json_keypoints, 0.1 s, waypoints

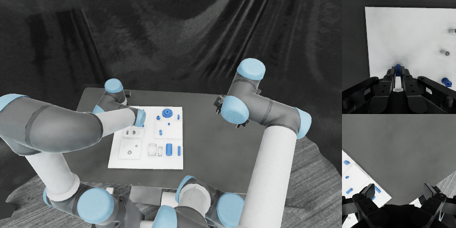R 332 -250 311, 1 1 -100, -66 -75 -1, 85. L 478 249 39, 0 0 -100, 4 -100 0, 9. Camera -114 -31 1032, 54 2 -84, 4 -100 0
{"right": {"points": [330.8, -250.7, 430.7, 366.9, -210.2, 311.5, 297.6, -289.0, 309.9]}, "left": {"points": [478.3, 249.3, 159.0, 478.5, 234.6, 39.0, 477.3, 263.9, 39.0]}}

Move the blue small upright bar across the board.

{"right": {"points": [330.7, -250.7, 430.5, 366.8, -210.1, 311.3, 297.5, -289.0, 309.8]}, "left": {"points": [477.0, 249.3, 166.6, 477.2, 238.9, 46.6, 476.4, 259.1, 46.6]}}
